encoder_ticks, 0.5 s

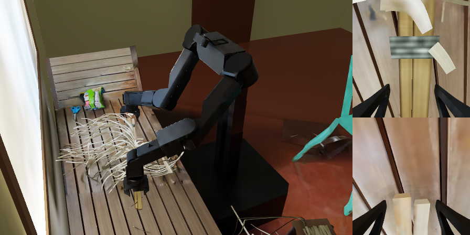R joints -40 -10 -75 -67 25 -46 67, 467 -397 21, 1 0 -100, -96 27 -1, 72. L joints 61 -19 -80 33 -17 -68 10, 638 236 66, -4 -14 -99, -97 26 0, 63. Torso joints 140. Base. Camera 913 1284 1216, -34 -75 -56, -91 41 0
1596,1934,1197,1288,2331,1521,2810,72,2744,1829,1139,2424,1853,1280,2164,63,140,0,0,2048

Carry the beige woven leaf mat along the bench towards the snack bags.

1597,1935,1198,1288,2330,1520,2810,10,2744,1829,1139,2423,1853,1280,2164,10,140,0,0,2048
